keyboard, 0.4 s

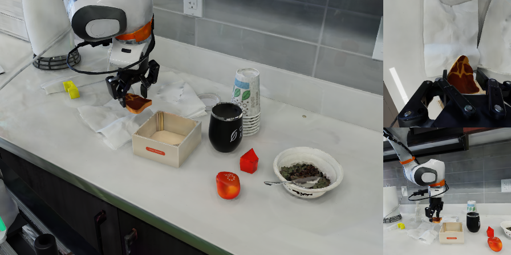R -147 574 997, -9 97 24, 80 -8 59, 57. Camera 687, 0 55 83, 100 -1 0

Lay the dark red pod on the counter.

> a98 f12 w35 q22 x40
